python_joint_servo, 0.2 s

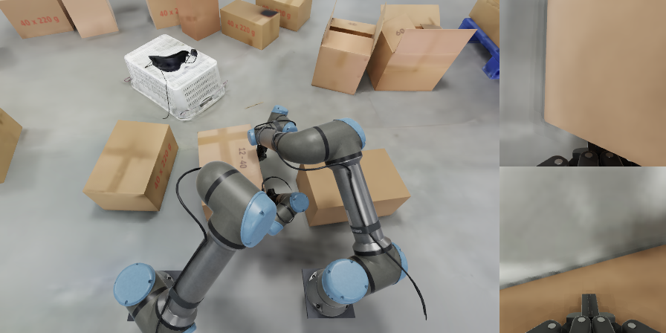R joints -70 -149 -71 -66 119 102, 657 -75 76, -40 34 -85, -92 -13 38, 0. L joints -136 -137 -108 -22 122 -148, 418 -112 81, 43 36 -83, 86 13 50, 0. Camera -153 -23 1222, 56 -1 -83, -1 -100 0
right.servo_j([-1.224, -2.608, -1.234, -1.150, 2.069, 1.789])
right.gripper.move(0.000)
left.servo_j([-2.372, -2.394, -1.878, -0.386, 2.136, -2.589])
left.gripper.move(0.000)

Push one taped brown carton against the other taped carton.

right.servo_j([-1.215, -2.599, -1.234, -1.148, 2.084, 1.801])
left.servo_j([-2.370, -2.381, -1.895, -0.380, 2.147, -2.578])
